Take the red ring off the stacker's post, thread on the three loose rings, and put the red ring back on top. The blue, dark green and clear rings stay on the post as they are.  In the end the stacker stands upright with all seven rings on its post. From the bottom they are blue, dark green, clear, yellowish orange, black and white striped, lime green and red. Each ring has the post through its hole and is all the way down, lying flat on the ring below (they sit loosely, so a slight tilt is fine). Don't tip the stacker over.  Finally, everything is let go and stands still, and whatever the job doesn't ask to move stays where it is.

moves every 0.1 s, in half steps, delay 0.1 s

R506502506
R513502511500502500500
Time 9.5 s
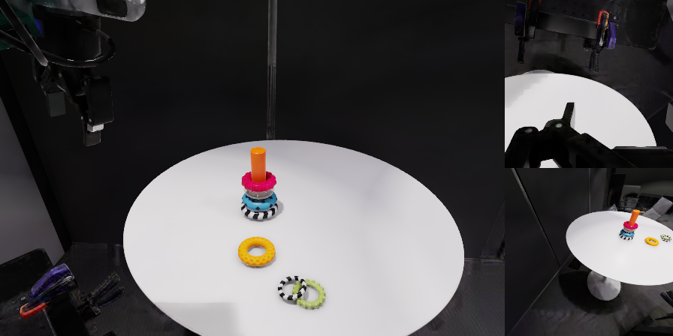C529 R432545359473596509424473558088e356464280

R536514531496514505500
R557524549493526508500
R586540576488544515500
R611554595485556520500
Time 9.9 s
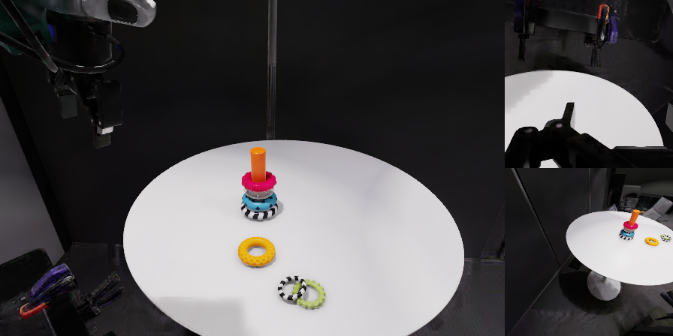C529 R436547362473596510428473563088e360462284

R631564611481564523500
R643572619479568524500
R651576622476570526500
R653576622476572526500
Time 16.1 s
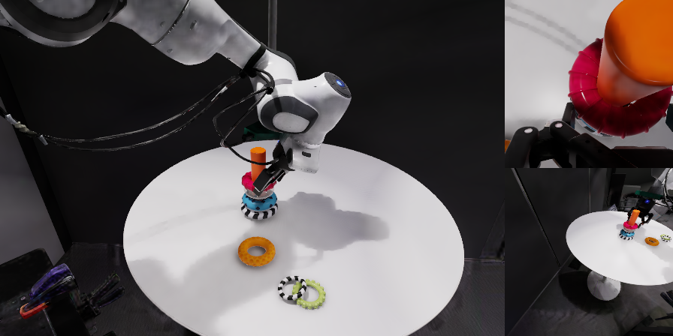C529 R505616431461586532564501577088e438500359

R499494497
R499494496
R501496496
hold
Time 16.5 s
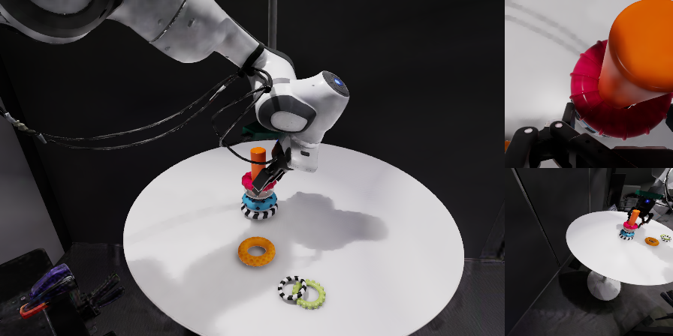C529 R504616431461586532563500577088e438499359

hold
R503504499
hold
hold
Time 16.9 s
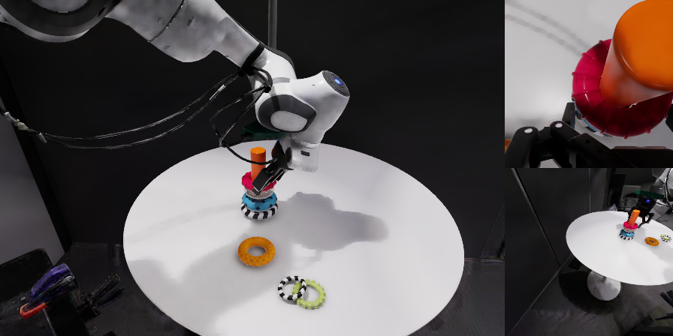C529 R504615431461586532563500578088e438499359

hold
R502502501498500499494
R500502500498500499494
R499502502498500499493
hold
R499502502499500502492
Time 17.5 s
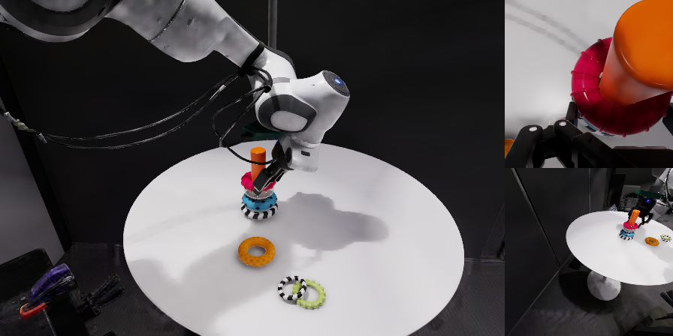C529 R504615431461586532563500578084e437499359

R499502502499500502492
R499502502499500502480
R499502502499500502480
R499502502499500502480
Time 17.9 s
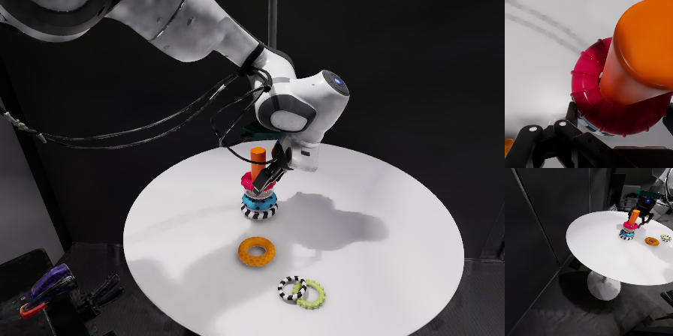C529 R504615431461587532563500578084e437499359

hold
hold
hold
hold
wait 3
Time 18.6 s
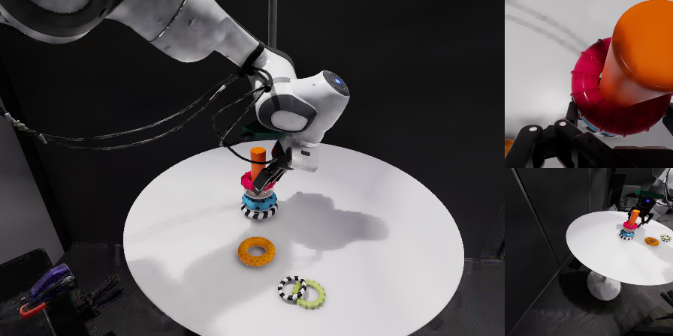C529 R504615431461586532562500578084e438499359

hold
hold
R501492498
R501482498
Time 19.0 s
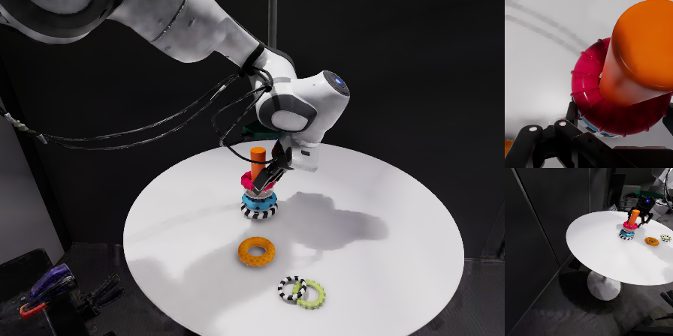C529 R504615431460586532563500578084e438500359

R501452498
R501422498
R501390498
R500368494
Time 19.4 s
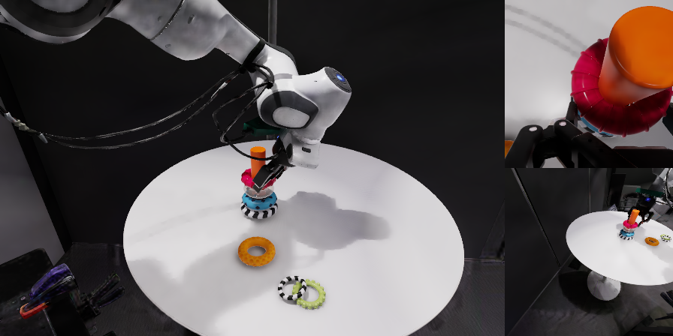C529 R504612432460586532563500578084e437498359

R497356490
R494356487
R492360487
R490366486
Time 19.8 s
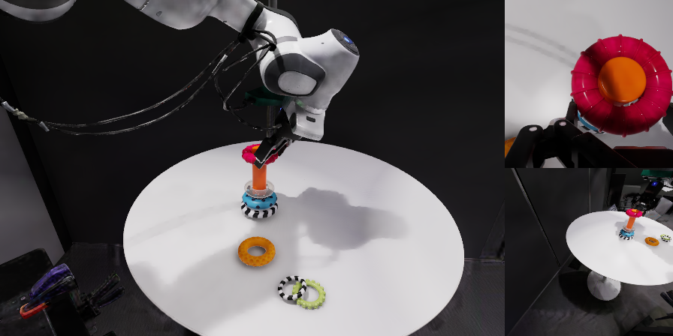C529 R505594433460585533563500577084e435492356

R490364486
R490362486
R447390463
R405418438
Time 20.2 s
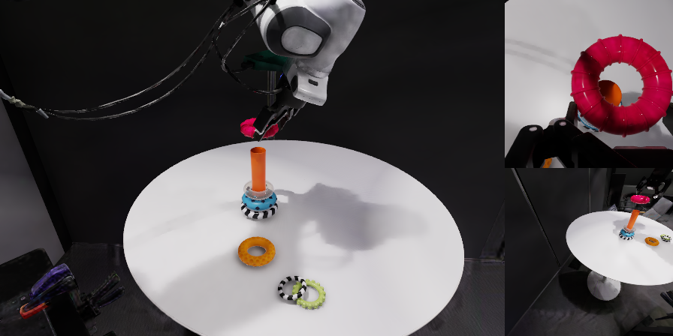C529 R505576432460585533563500578084e431484352

R362468415
R336502399497498497490
R342556401500498494490
R352596407503494492490
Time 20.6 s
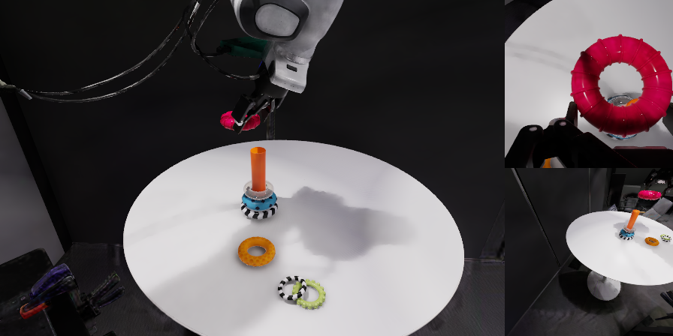C529 R489572424459586531564503577084e421473347

R375630415503494492490
R392646427504494493490
R404650442506494494490
R414648449506494494490
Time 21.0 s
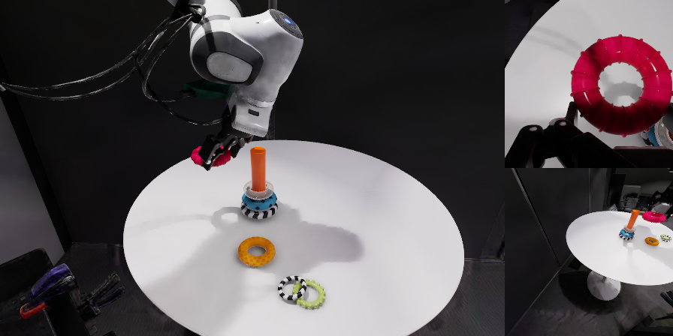C529 R473594413458586529563504578084e416468344

R424640457507494492490
R433632462507496492490
R447616469507496492490
R458600473504496493490
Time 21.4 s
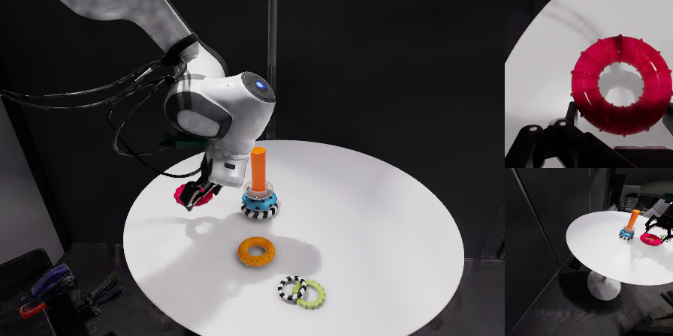C529 R463613408458586530562503578084e417471348

R473588480504494493490
R484580486504496493490
R492564491506496494490
R499552496506496494490
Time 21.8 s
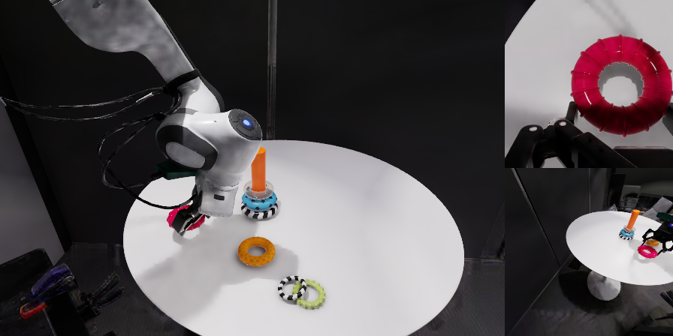C529 R458628405458586529562504578084e421477353

R507536498506496494490
R510524501507496492490
R510516501507496492490
R508512501506496494490
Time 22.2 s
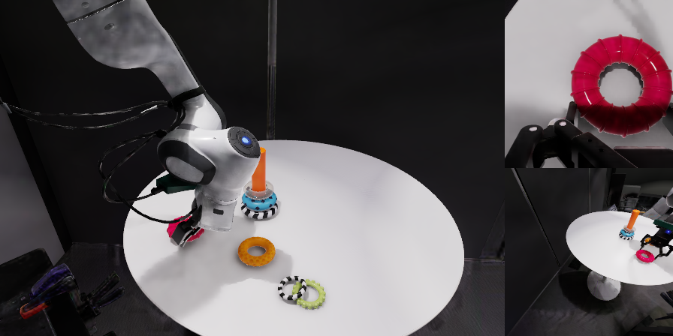C529 R457635405458586529562503579084e424481356

R506506500506496494490
R506502500504498493490
R504500499504498493490
R504500499504498493490
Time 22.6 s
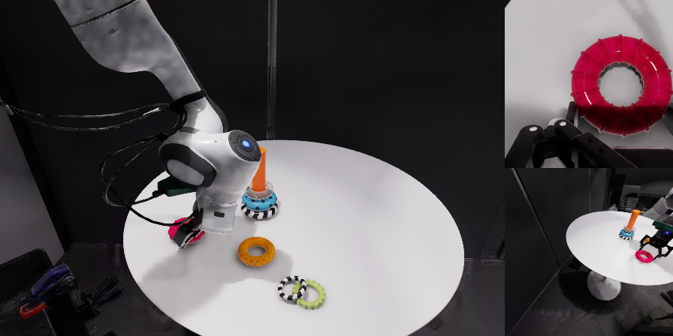C529 R458636405458586529562503579084e425482356

R504500499504498493514
R505498498504496493505
R501498496504496495505
R500498494
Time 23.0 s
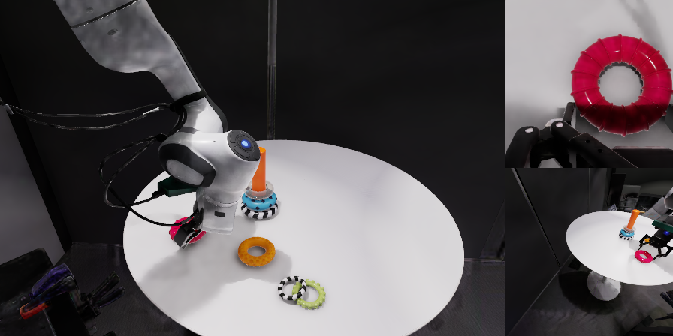C529 R458636406460586530561501579088e425482356

R498496495
R496496494
R497494497
R496494499
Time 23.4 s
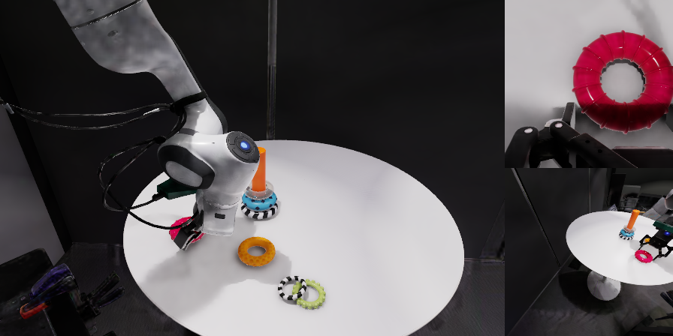C529 R459637405460586530560500580089e425482356

R497492501
R497492501
R498492499
R498494499
hold
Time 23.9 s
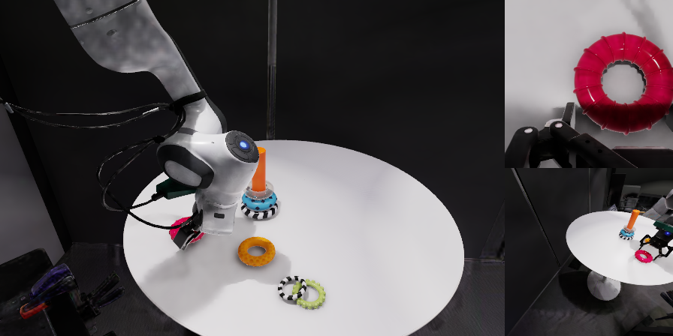C529 R458636405460586531560500580089e425482356

hold
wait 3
R505492498
R508480496
R524456485
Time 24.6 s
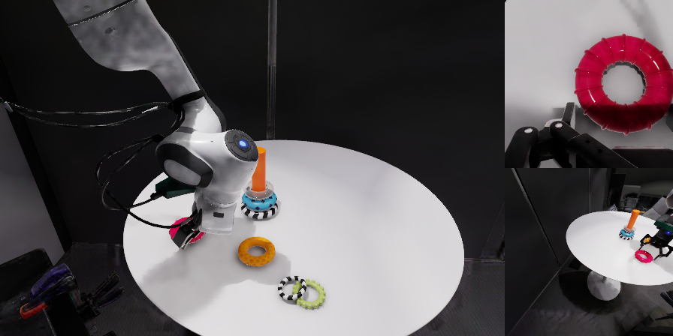C529 R458635405460586531560499580089e424480355

R541432474
R577434455502500507500
R607442442504500514500
R640460432506500519500
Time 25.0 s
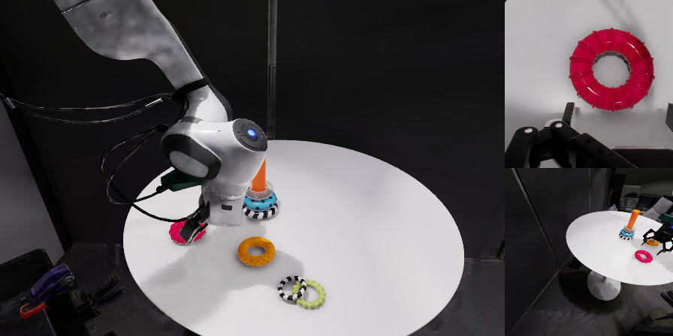C529 R465628403461586533560497580089e425478352

R663480427506498521500
R661498433506494521500
R649516441504492518500
R621526455503490516500
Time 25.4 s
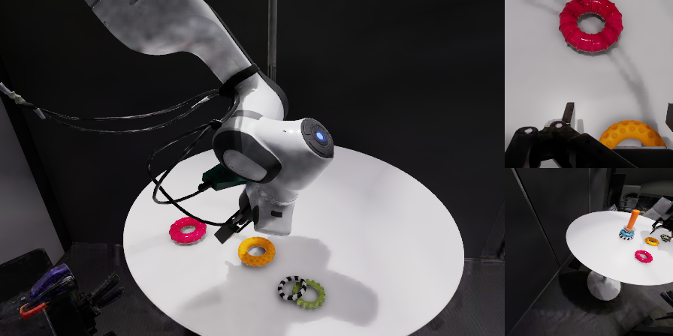C529 R490620391455580540563497578088e435483345

R601530465500488513500
R572528476498488512500
R551526481497488509500
R530522487496490507500
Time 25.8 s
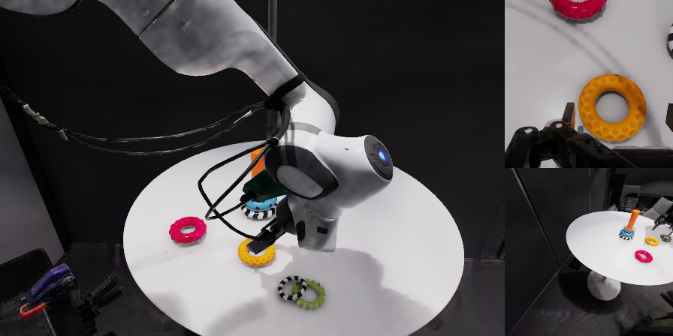C529 R501621387452577542562497578088e443491342

R515520488494492506500
R506518489492492504500
R501514490492492504500
R502514488492492504500
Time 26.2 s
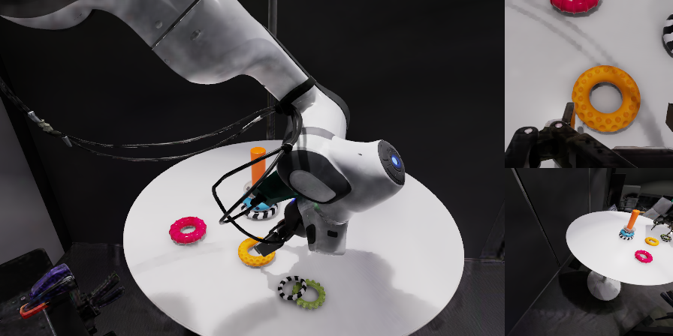C529 R504622387451576542562497579088e445494342

R500514487492492504500
R501514490494494504500
R502512494494498504500
R501508498
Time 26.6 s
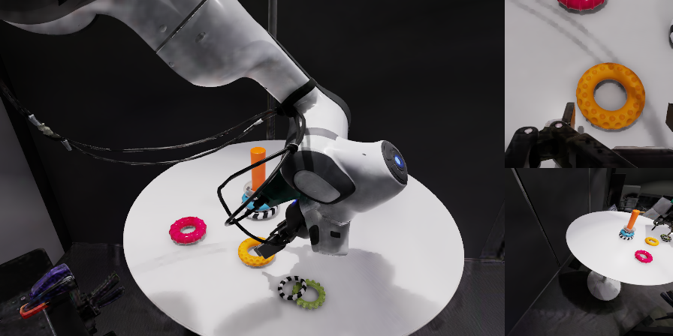C529 R504623386448576539559499581088e446496343

hold
hold
R499496502
R500494500
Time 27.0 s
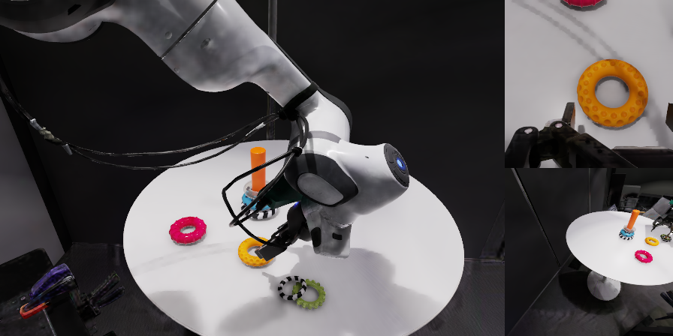C529 R504624386448576538559501581088e447497343

R498496499
R498496499
R496496499
R496496499
R496496499
R496496499
R496496499
R496496499
R496496499
R496496499
hold
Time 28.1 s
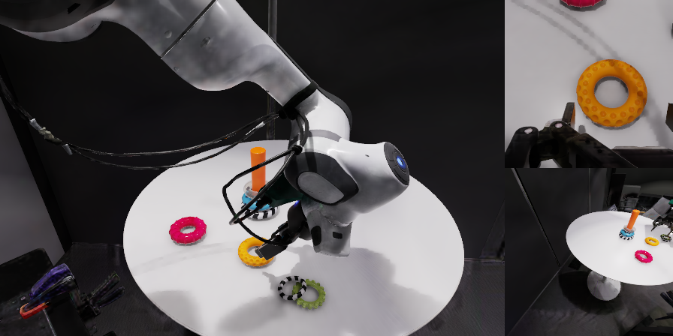C529 R504624386448576538559501581088e446497343

hold
hold
hold
hold
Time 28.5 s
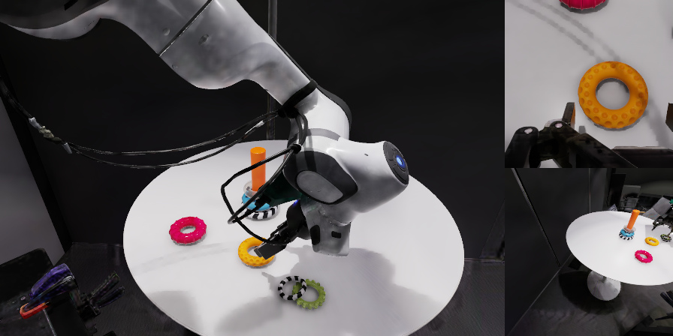C529 R504623386447576538559501581088e446497343

hold
R501514503
R499524504
R494542506
R492560510
R490568516
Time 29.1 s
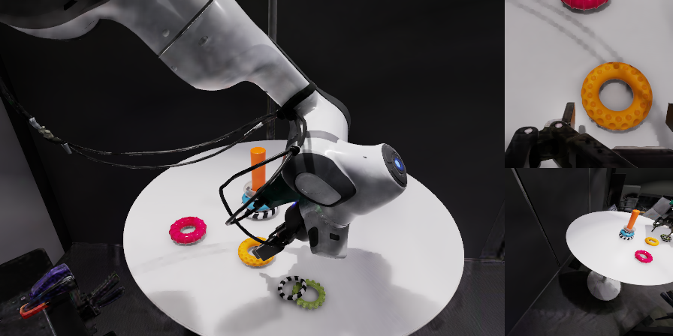C529 R502624385447576537559502580088e446497343

R490568522
R489558526504498495500
R488548530504500495500
R487536532506500494500
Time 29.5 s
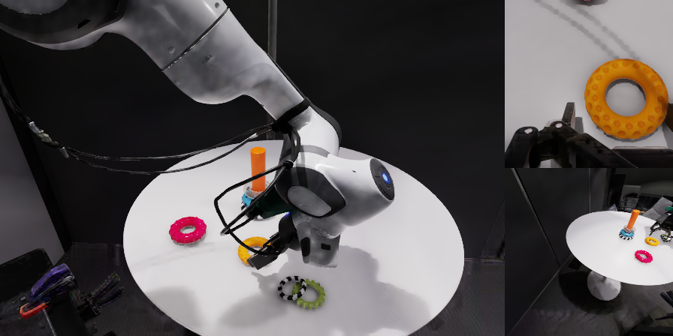C529 R499631386446576536559504581088e447500345

R487528532506500494500
R491522526506500496500
R495518521506500496500
R499516516506502496500
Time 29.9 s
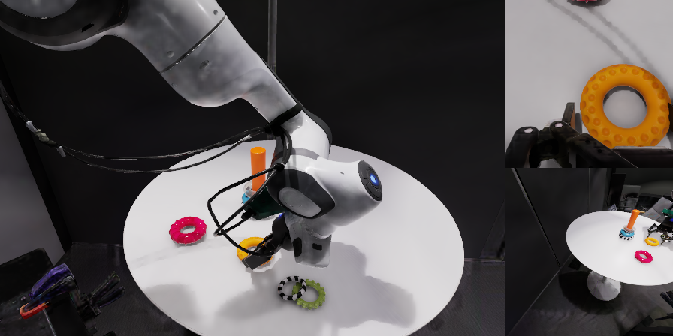C529 R496634389446576535558504581088e447500346

R504514514506502496500
R504514514506502496500
R506512515506502496500
R506512515506502496500
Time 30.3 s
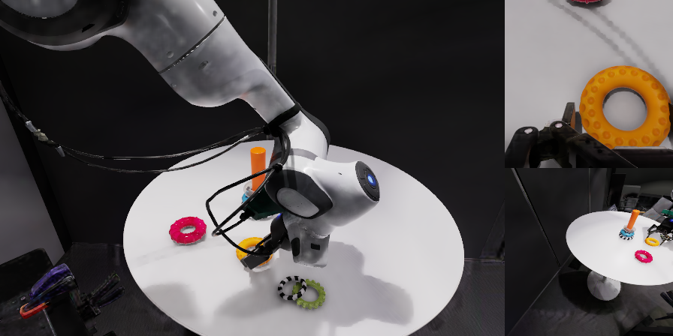C529 R496634389446576535558504581088e446500347

R505510510506502496500
R504510508
R503508503
R502504501
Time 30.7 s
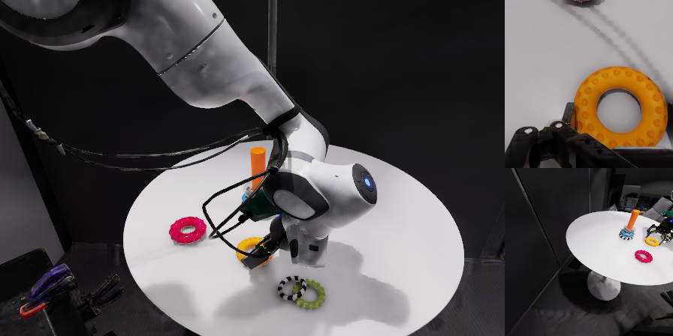C529 R496635391448577538559501580088e446500347

hold
hold
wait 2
R502500501500500500494
R502500501500500500494
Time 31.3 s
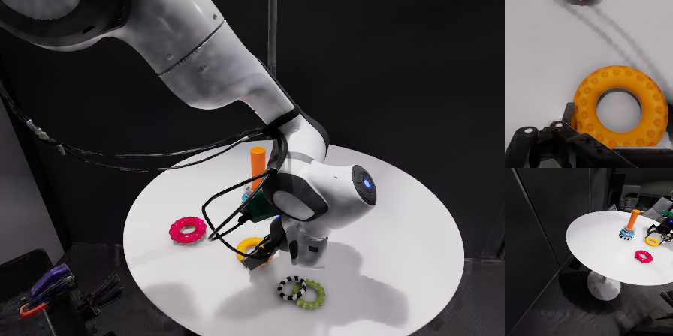C529 R496636391448577538559500580088e446500347

R502500501500500500488
R501500503500500500493
R501500503500500500477
R501500503500500500478
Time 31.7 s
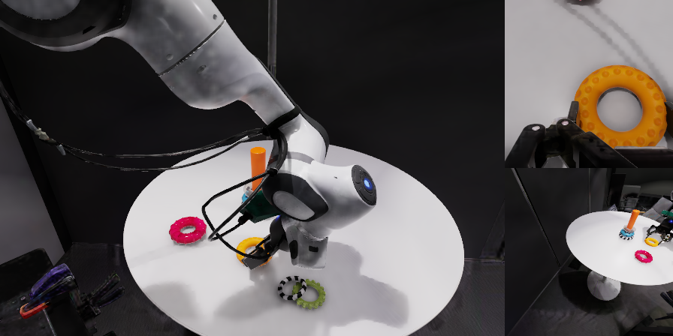C529 R496636391448577538559500580081e446500347

R501500503500498500478
hold
hold
hold
hold
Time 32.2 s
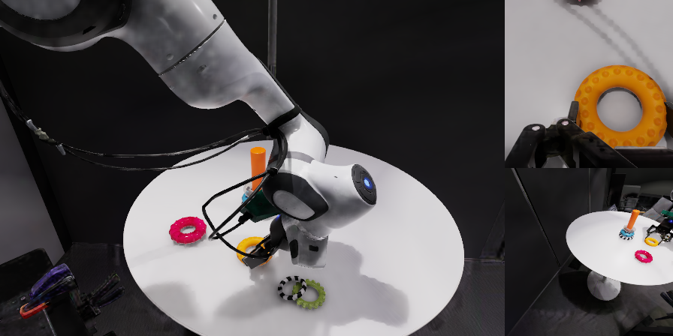C529 R497636391448577538559500581081e446500347

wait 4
R499490497
R499480497
R499448497
R496418499
R496378507499502502490
R493348514497504503490
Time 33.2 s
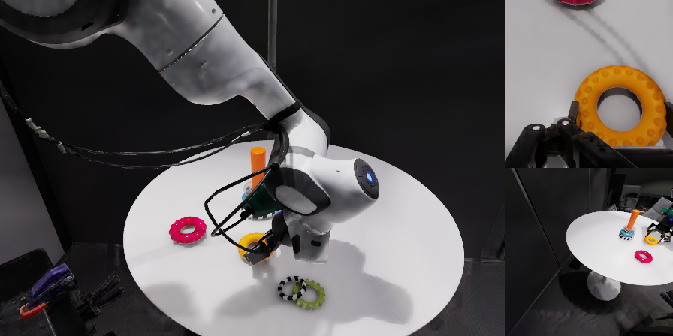C529 R498630393449576539558497581080e445497346

R489324526494508504490
R483312532494510504490
R479308537494512504490
R476310538494512504490
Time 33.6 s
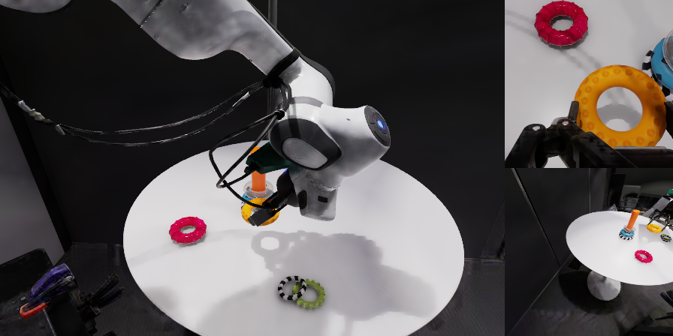C529 R500609400449576541560496580080e440489345

R477322547494514504490
R480332559492514504490
R485374588492514506490
R492412616492514506490
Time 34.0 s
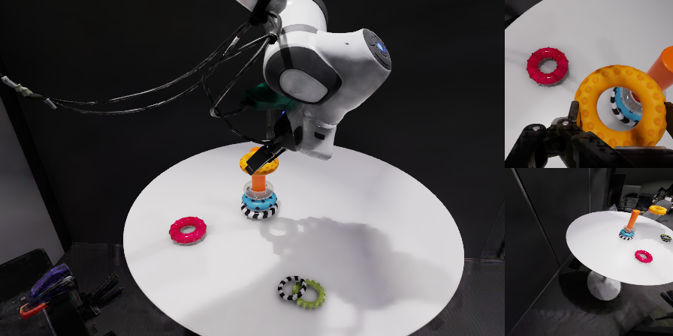C529 R500580412452575545564496576080e432479343

R496464623494512506490
R500500625496512507490
R506538593498512506490
R513560566498514506490
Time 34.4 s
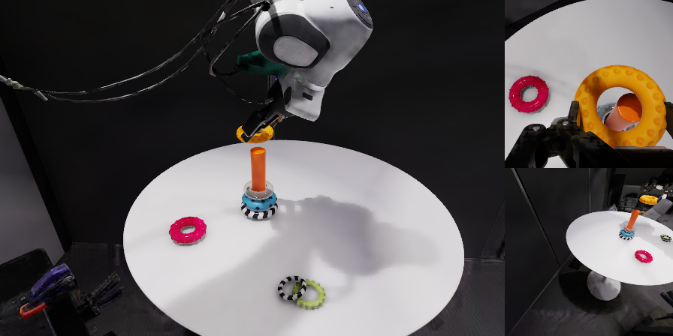C529 R498575428452576544566497575080e430480347

R515556535499512504490
R515542518499512504490
R513516511499510502490
R509498510501510503490
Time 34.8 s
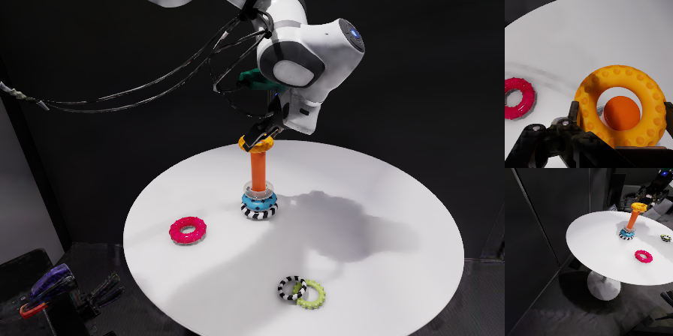C529 R499585433453576545568499574080e433485351

R508490509501508503490
R506488506501508503490
R504490506499508502490
R505492504499508502490
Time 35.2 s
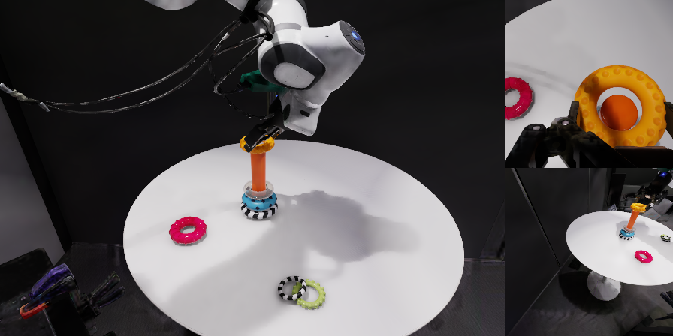C529 R499585434453576545568498573080e434486351

R503492503499508502490
R502494501
R500494500
R499496497
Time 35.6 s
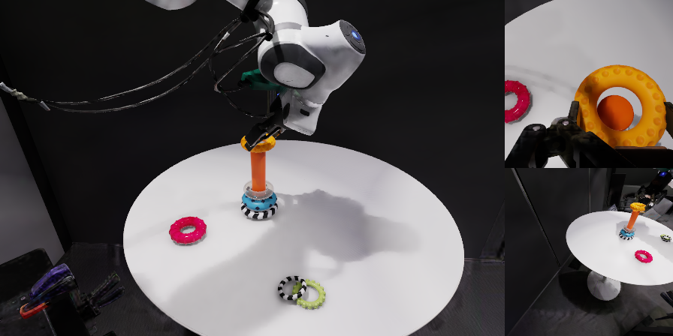C529 R500584434454576546570499571080e434486351

R497496497
R496496499
R496496499
R496498499
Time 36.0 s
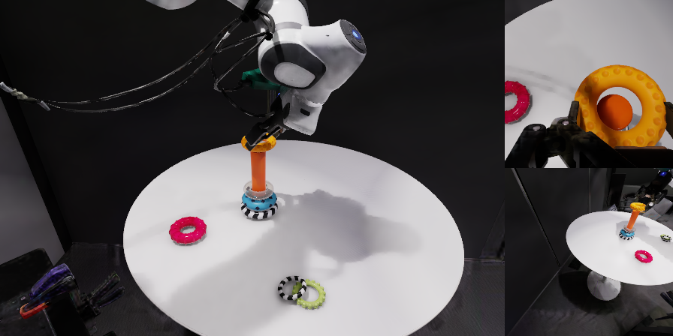C529 R500584434454576547571499571080e433486351

R496500499
R495500496
R497502497
R497502497
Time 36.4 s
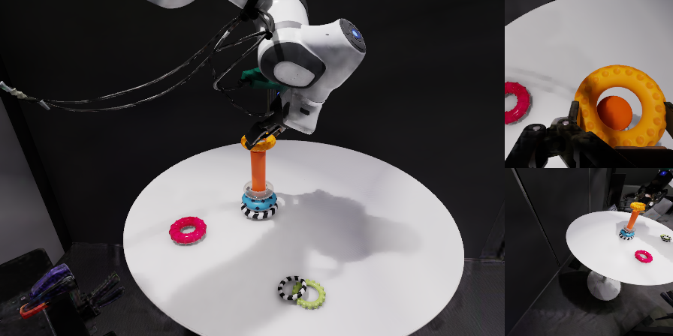C529 R500584434454575547571499571080e433485351

hold
hold
hold
hold
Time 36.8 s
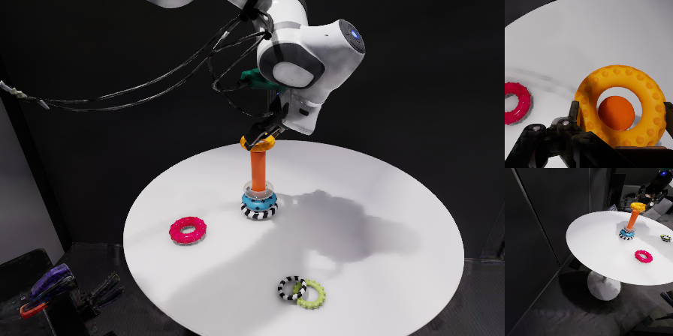C529 R500584434454575547571499571080e433485351

hold
R500508500
R500516500
R500526500
R502532501
R504538501
R506542502
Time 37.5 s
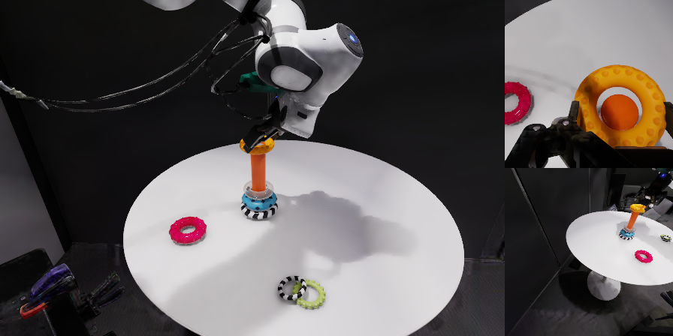C529 R499586434454576547571500570080e433485351

R505558504
R507572504
R507594504
R507610504
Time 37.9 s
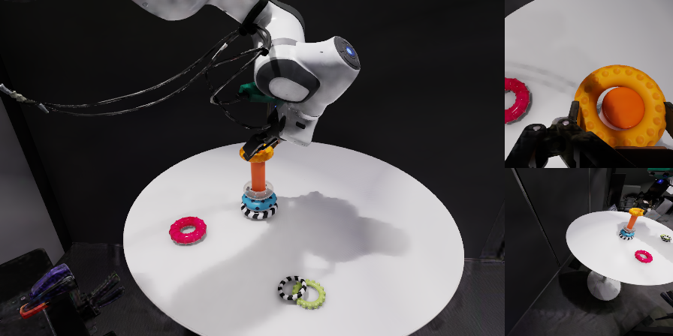C529 R499592434454576546572501570080e434488352

R507612504
R509606505
R510582508503494499490
R512560508503494499490
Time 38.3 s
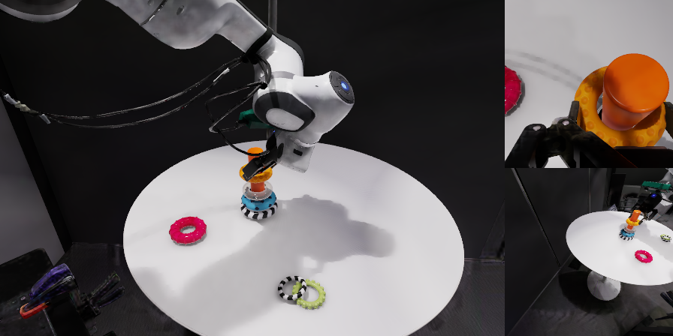C529 R498607433454576546572501570080e437493354

R515534512504494499490
R515520512505496498490
R515512512505496498514
R514510509505496498509
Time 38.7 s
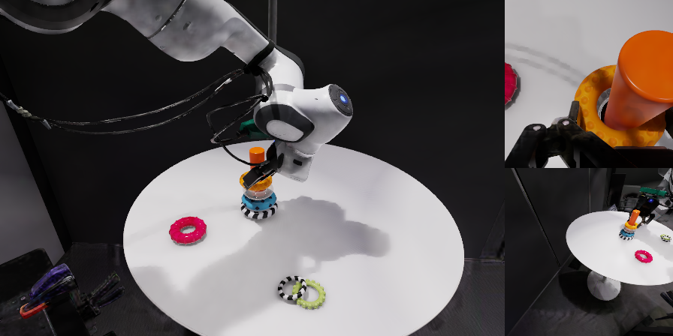C529 R498612433454576546572502570080e439496355

R512510508504496499509
R512510508504496499500
R508510507
R504510506
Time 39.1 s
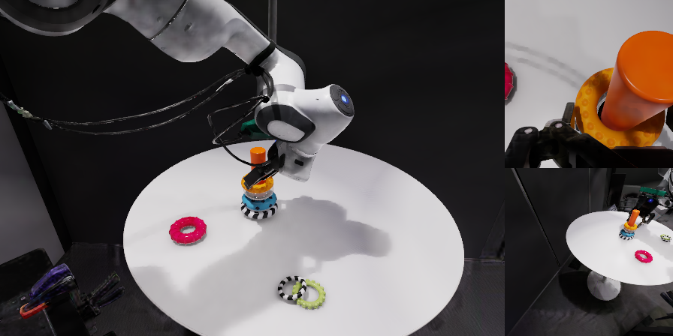C529 R499612434454576546571500570089e439497355

R501506503
hold
R498496499
R498494499
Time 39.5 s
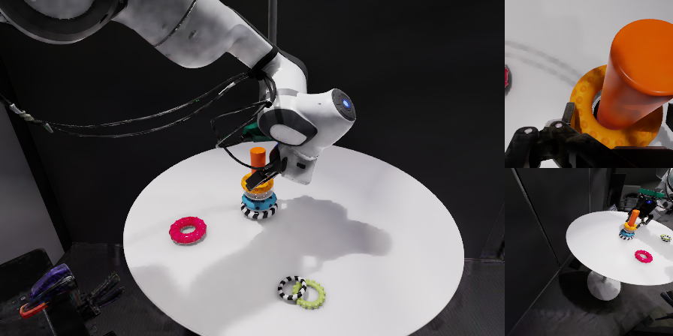C529 R500614434454575547570499571089e440499356

R497494497
R497496497
R497498497
R497498497
